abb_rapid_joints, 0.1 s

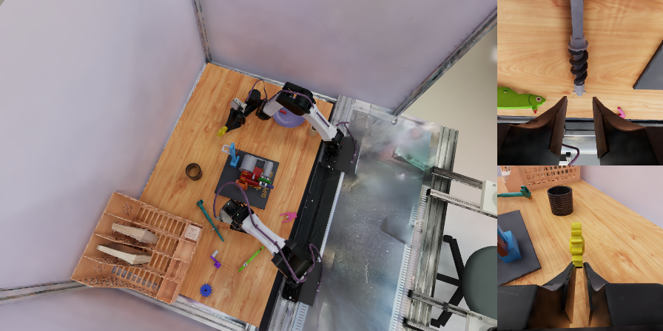R joints -8 138 70 74 -71 5, 511 -219 59, 46 89 2, 89 -46 0, 12. L joints -25 100 68 -57 0 -28, 243 174 52, 0 0 -100, 6 -100 0, 31. Camera 214 303 1349, 10 -28 -95, -94 -34 0
T_ROB_R: MoveAbsJ [-8.5,138.4,70.3,74.0,-71.3,5.1], vmax, fine, tool0;
T_ROB_R: g_MoveTo 11.6;
T_ROB_L: MoveAbsJ [-24.7,100.5,67.9,-56.8,0.2,-27.9], vmax, fine, tool0;
T_ROB_L: g_MoveTo 30.9;

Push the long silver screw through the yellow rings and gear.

T_ROB_R: g_MoveTo 0.0;
T_ROB_L: MoveAbsJ [-25.2,101.3,63.5,-51.8,0.2,-28.8], vmax, fine, tool0;
